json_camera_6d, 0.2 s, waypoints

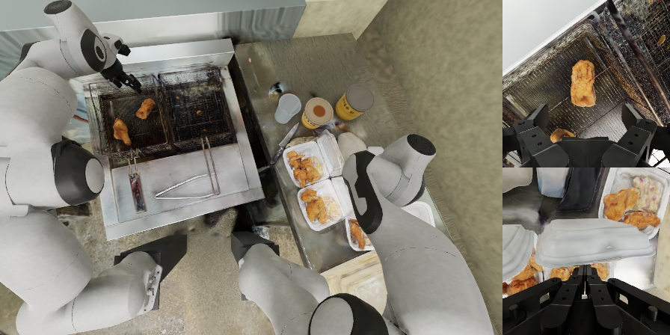R 391 86 805, -5 43 90, 33 86 -39, 1. L -489 -315 855, 1 29 96, 94 33 -11, 85. Camera 965, 15 -23 -96
{"right": {"position": [0.391, 0.086, 0.805], "rotation": [0.944, -0.273, 0.187, 0.327, 0.859, -0.394], "gripper": 0.001}, "left": {"position": [-0.489, -0.315, 0.855], "rotation": [0.352, -0.897, 0.266, 0.936, 0.334, -0.111], "gripper": 0.085}}

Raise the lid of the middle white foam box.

{"right": {"position": [0.383, 0.090, 0.806], "rotation": [0.939, -0.266, 0.216, 0.334, 0.852, -0.402], "gripper": 0.041}, "left": {"position": [-0.488, -0.317, 0.858], "rotation": [0.347, -0.898, 0.271, 0.938, 0.329, -0.111], "gripper": 0.085}}
